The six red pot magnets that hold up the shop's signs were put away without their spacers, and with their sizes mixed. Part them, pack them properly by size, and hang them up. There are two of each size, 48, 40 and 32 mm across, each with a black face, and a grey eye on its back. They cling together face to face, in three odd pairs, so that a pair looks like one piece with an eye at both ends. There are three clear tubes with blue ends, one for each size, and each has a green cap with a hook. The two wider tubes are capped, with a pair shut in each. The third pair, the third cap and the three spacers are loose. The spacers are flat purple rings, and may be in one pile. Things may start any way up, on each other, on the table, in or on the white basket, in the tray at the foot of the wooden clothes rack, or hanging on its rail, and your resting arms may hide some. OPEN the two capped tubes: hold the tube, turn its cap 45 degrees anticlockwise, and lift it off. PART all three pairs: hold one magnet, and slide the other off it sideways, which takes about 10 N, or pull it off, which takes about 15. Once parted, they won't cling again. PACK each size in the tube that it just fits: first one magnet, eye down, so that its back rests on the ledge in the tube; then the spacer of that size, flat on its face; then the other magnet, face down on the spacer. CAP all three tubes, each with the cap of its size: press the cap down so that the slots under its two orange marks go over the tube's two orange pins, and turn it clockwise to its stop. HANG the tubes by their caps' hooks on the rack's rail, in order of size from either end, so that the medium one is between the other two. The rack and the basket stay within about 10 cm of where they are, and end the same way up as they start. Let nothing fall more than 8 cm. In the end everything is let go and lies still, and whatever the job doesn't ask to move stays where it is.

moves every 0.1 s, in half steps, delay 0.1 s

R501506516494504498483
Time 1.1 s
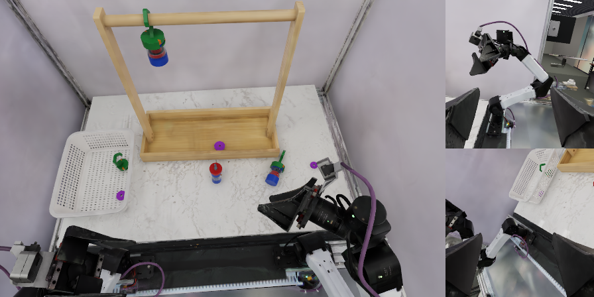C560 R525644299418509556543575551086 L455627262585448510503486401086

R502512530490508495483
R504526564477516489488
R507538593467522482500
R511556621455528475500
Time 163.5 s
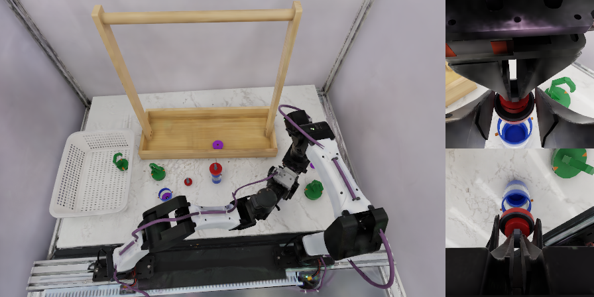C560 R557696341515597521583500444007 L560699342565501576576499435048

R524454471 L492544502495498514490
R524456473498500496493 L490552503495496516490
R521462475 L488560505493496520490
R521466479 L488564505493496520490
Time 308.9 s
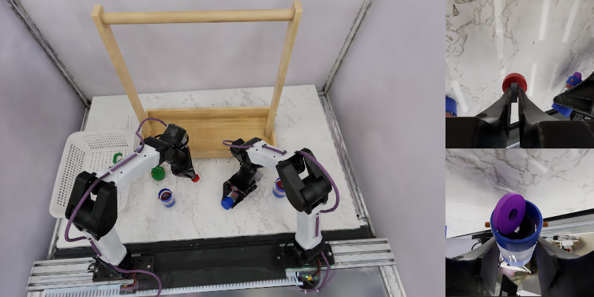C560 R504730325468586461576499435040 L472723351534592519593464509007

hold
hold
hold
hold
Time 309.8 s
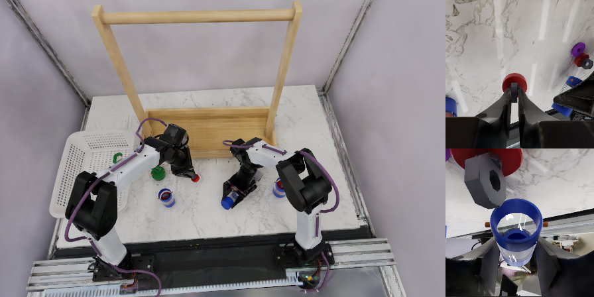C560 R504730325469587461576498435040 L472723351534592519593464509007

R509482513534502470490
R505470520548496465490
R504466528560494461490
R503470544570488460490
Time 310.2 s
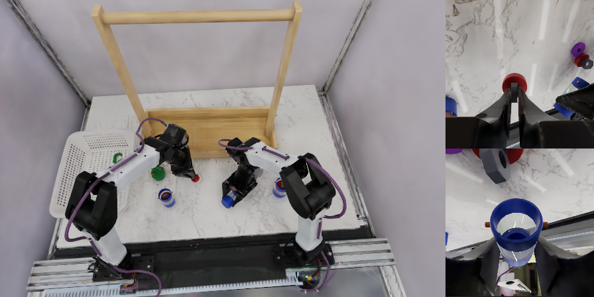C560 R504727327481595477578501437040 L472723351534592519593464509007

R503476556578486463490
R500480570586482463490
R497478582592478465490
R490474594598476470490
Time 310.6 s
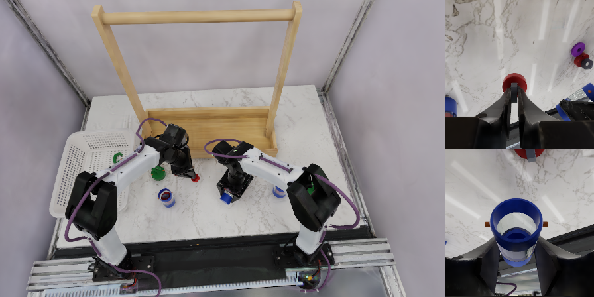C560 R503724331498600508585506448040 L472723351534592519593464509007

R486468599600476472490
R484468597602476472490
R487472591602478472490
R487484583598480470490
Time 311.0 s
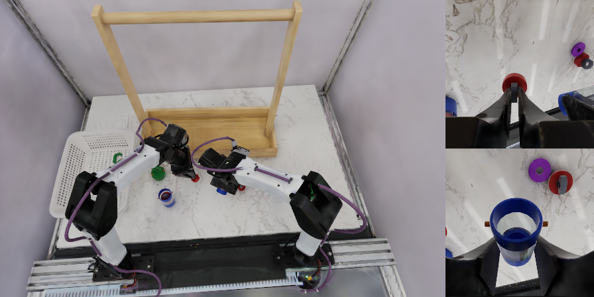C560 R500722340504588547593514466040 L472723351534592519593464509007

R483486581598484470490
R477486577596486474490
R476488571594488473490
R480494561586492475490
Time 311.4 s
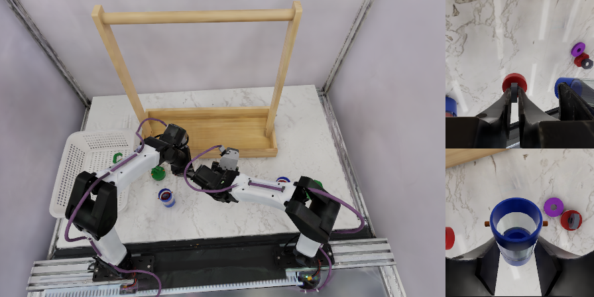C560 R496723347504565576598511484040 L472723351534592519593464509007

R483498555578496475490
R487494549571498478490
R487486543569498482490
R490484537563500490490
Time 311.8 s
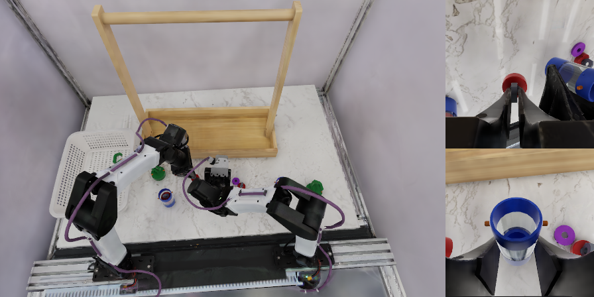C560 R494728353503542591600500496040 L472723351534592519593464509007

R488484529558502495490
R493490522548506501490
R497498512538508502490
R506502504526510504490
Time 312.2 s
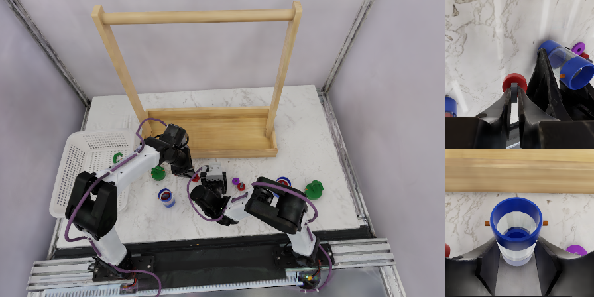C560 R491732356501525597600494501040 L472723351534592519593464509007

R510504499518510505490
R514504495512510505490
R519506491510510503490
R519506491508510500490
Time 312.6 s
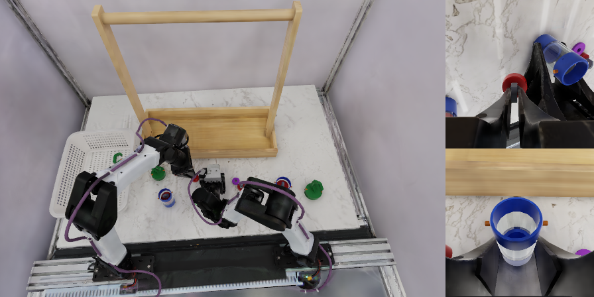C560 R490732357501520598600496500040 L472723351534592519593464509007

R521506489508508500490
R521506489506508500490
R521506489506508500490
R519506489506508500490
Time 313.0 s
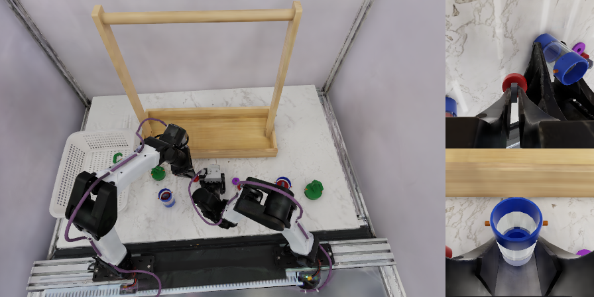C560 R490732358501520598600496500040 L472723351534592519593464509007

R519506489506508500490
R519504491504508498490
R514504493502506498490
R510504497
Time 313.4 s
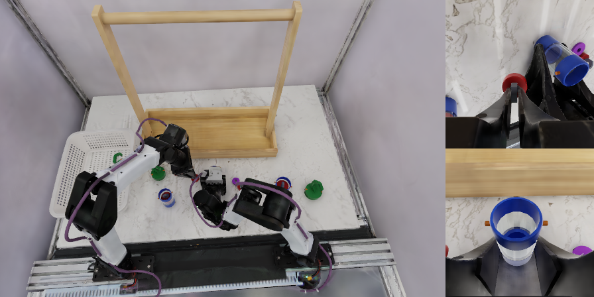C560 R491732356503517598600497497040 L472723351534592519593464509007

R506504498
R504504498
R502504500
R502504500
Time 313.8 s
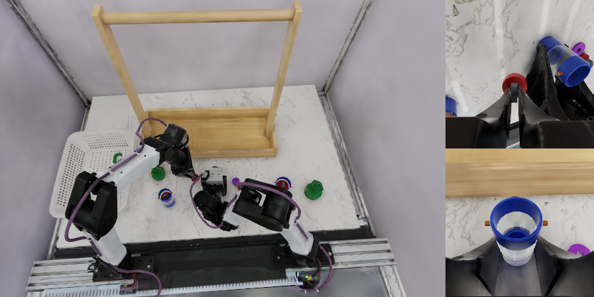C560 R492732356505517598600497496040 L472723351534592519593464509007

R502504500
R500504500
R500504500
R500504500
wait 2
R500504500
R500504498500500498520
R500504500500500498520
R500504500500500498520
hold
R496488502
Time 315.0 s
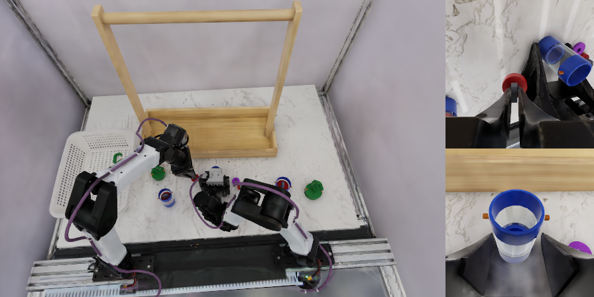C560 R493735356505518598600494496059 L472723351534592519593464509007

R496488502
R496488502
R496488502
R496488502
R501488488502500502500
R504488474500502500500
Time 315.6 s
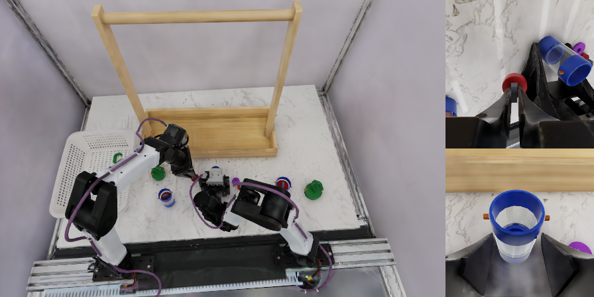C560 R492734356505518598600494496059 L472723351534592519593464509007

R507480450494496496500
R508468432490492495500
R519454421480480493500
R527450419473472488500
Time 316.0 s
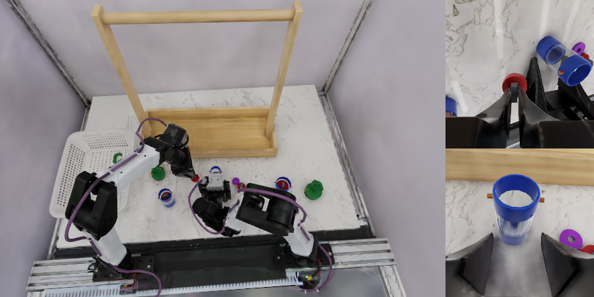C560 R493730347500520598600491502059 L472723351534592519593464509007

R543454422461460482500
R548460427451450475500
R555468423446442473500 L498498502510504505493
R559474421444440469500 L498498502519508511493
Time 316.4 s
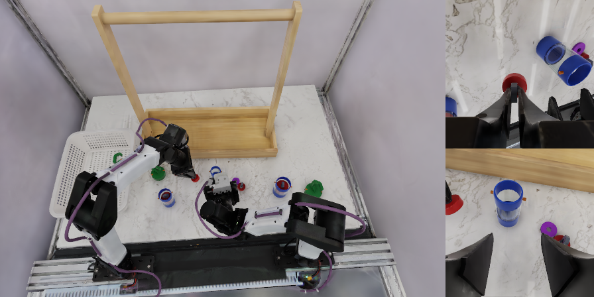C560 R498716337481534592597492523059 L472723351534592519593464509007

R567482424444440467500 L498490498537514520493
R576486428446442465500 L500478494554520529493
R585478449450452471500 L504458492572526536493
R588458467457460479500 L506446498586530539493
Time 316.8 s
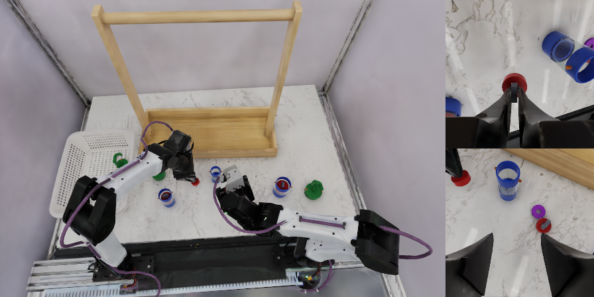C560 R509710329466555576588490547059 L473724347526592530597475495007

R596438496466474492500 L508446502592530541493
R603432512474482498500 L508448504594528544493
R597440520480490501500 L512448509594526544493
R585444519484492503500 L517444511596526544493
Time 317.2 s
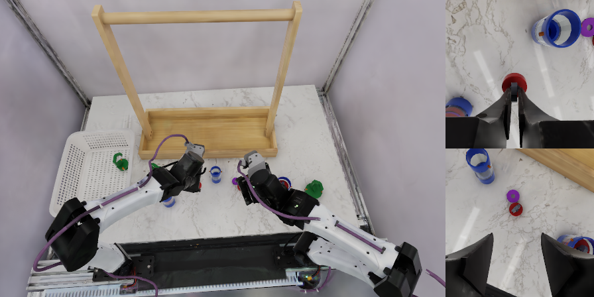C560 R527699334466563570588495547059 L477720340520579558595500468007

R553456513488492503500 L521440513596524540493
R535462510492494506500 L523436513594522538493
R504474498487496511493 L525436514590520533493
R484484491481498517493 L525434514584520531493
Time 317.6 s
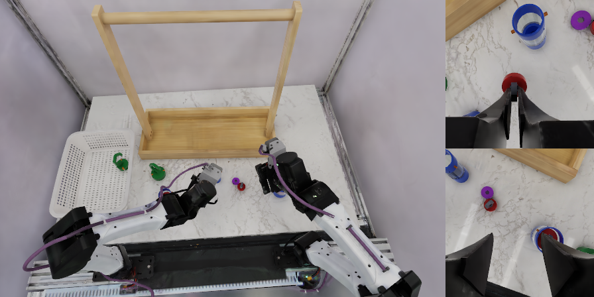C560 R537696338469566568590497544058 L482717337521556580582534455007

R471496490466506526494 L527440512576520529493
R466502494454518533500 L529448510570522530493
R462506498440530541500 L534458508564526536493
R456506497431540544500 L538462504560530540493
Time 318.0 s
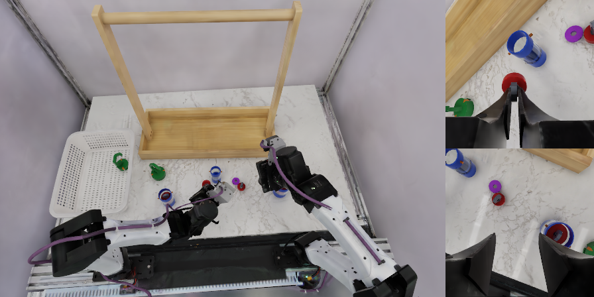C560 R534699337467575557592511538053 L488714336529533590567561456007

R454508499425546546500 L544460503558534541493
R454502499425550546500 L548458501557538545493
R458500502429550544500 L556464497557542549493
R462496504432550540500 L564468494557548553493
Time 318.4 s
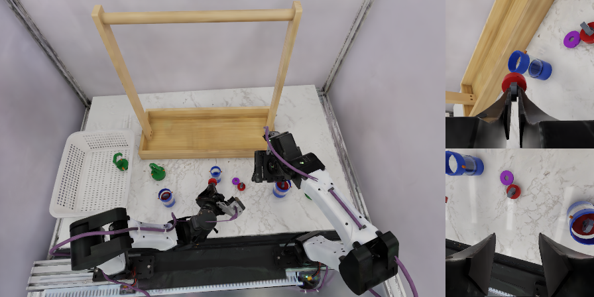C560 R530703339465586538594534508053 L494712336540520590541584463007

R466494504436548536500 L572474494559552556493
R467490508440546533500 L576478496559554560493
R473488508450538529500 L578482497557554557493
R478486507456534525500 L580484501555554555493
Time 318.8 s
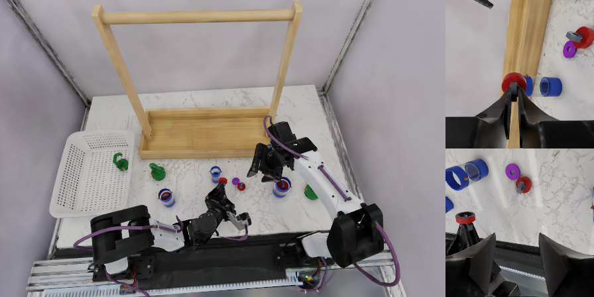C560 R527706342462590522588542478053 L503713335557516581504598478007

R482482505469524520500 L582480505551550547493
R484480505477518517500 L579476513548546541493
R486478503483512513500 L571474514542538533493
R490478501487508511500 L561476512537534526493
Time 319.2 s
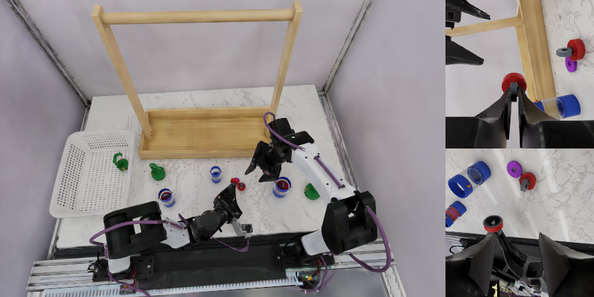C560 R526707343460590516584543466053 L513714335570517569477597500007

R492478502489506511500 L545480511527524518493
R492480500491506512500 L533488512517516511493
R492480500491506510500 L521490509512508507493
R492480500493506510500 L516492509508504502493
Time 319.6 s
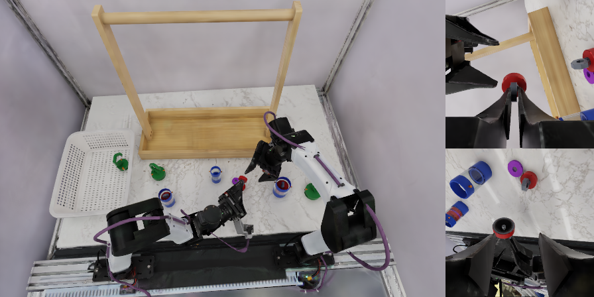C560 R526706343459590515583543464053 L518712336576516563470595512007

R492482500494504508500 L510494509
R494490500496502506500 L508496508
R496496498 L507494510
L507494510
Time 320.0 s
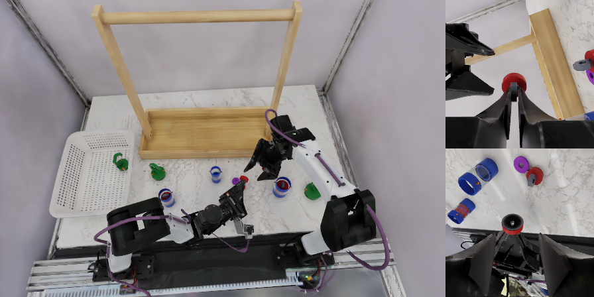C560 R525704343456589514580545461053 L518712336576517563468594513007

L506492508
L504492506
L502494504
L500494502
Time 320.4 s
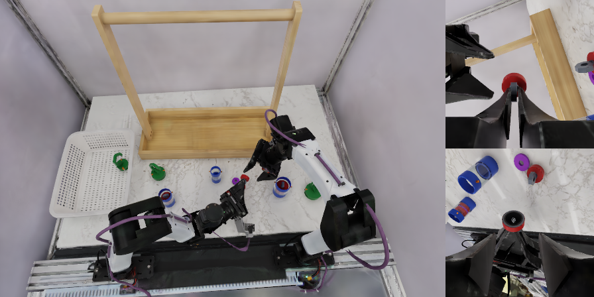C560 R524704343456589513580545461053 L519712337576516563468594514007

L500494502
L500492500
L500494500
L500496500
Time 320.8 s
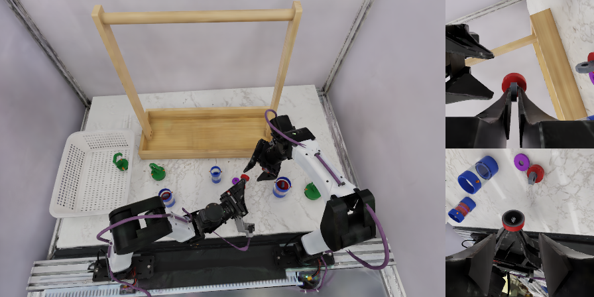C560 R524704343456589513580545461053 L519712337576516563469594514007

hold
hold
hold
hold
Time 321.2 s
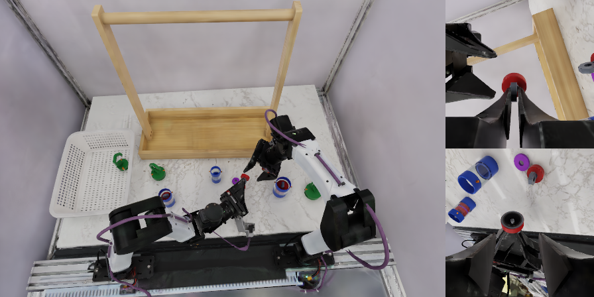C560 R524704343456589513580546461053 L519711337576515563470594514007

hold
R492510508502500500500
R481520515506502500500
R469538518
R461556518502500500500
R464560502
R474552494494498498500
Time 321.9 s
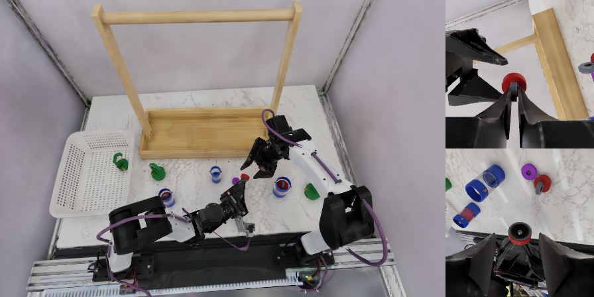C560 R520708346455588516580547462053 L519711337576515563470594514007

R486534491
R492520494
R495518490
R497520488
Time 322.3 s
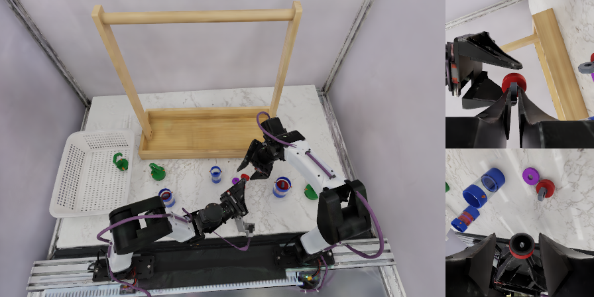C560 R519710347455588516579548462053 L519711337576515563470594514007

R497520486496498496500
R497520486496498496500
R499518488496498496500
R498510492
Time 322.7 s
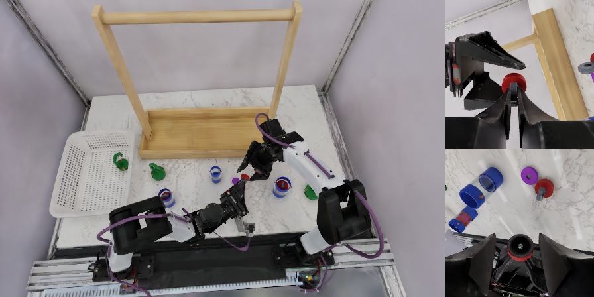C560 R519712345456589515580546462053 L519711337576515563470594514007

R500506498
hold
hold
hold
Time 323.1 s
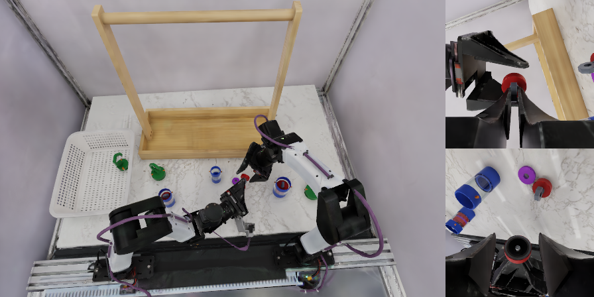C560 R519712345457589515580545462053 L519711337576515563470594514007

hold
R500500500498500500460
R500500500500500500460
R500498500500500500460
R500498498500500502469
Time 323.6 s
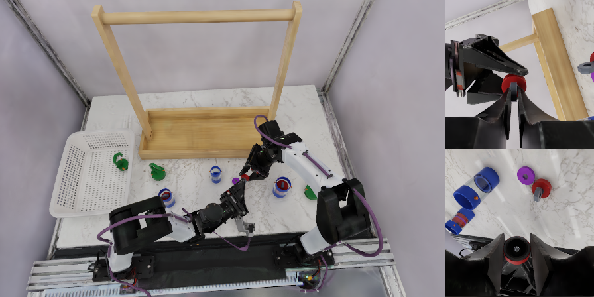C560 R519713345457589514581545462032 L519711337576515563470594514007

R500498500500500502469
R500498498500500502469
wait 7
R500496500
R500496500
R500496500
R498496498
R498496498
R498496498
hold
R500496500
R500496498 L500498498500500500524
R498496498 L500498498500500500524
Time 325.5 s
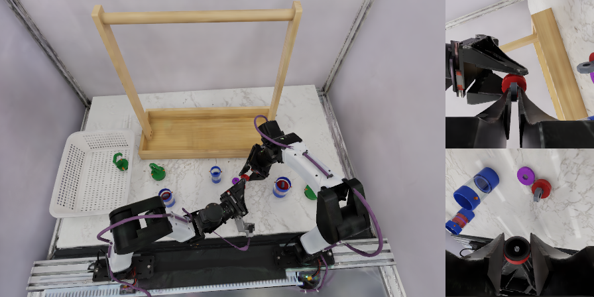C560 R519713345457589514580545462032 L519712337576515563469594514008

R498496498 L500498498500500500522
hold
R504500504
R504500504
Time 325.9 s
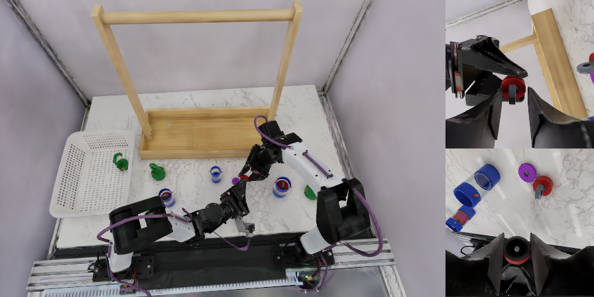C560 R518712345455589513580546461032 L519712337576515563469594514030

R502500504
R502500504
R502500504
R504500504
R504500504
R502500504 L488498491498500500500
L477498481
L456502469486500499500
L440504464476498497500
L434506470456496491500
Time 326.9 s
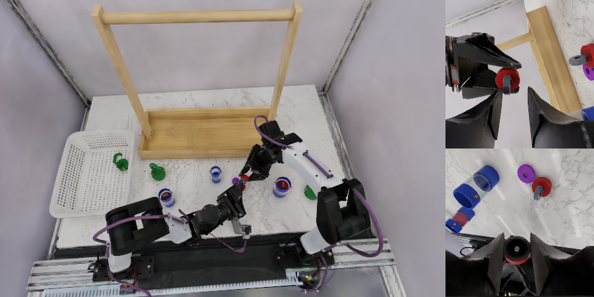C560 R519713345456589514580545461032 L514712335576519563468594511030

L431514478439494488500
L436526496421492485500
L439538508407492485500
R497498510510500495490 L441548523397490486500
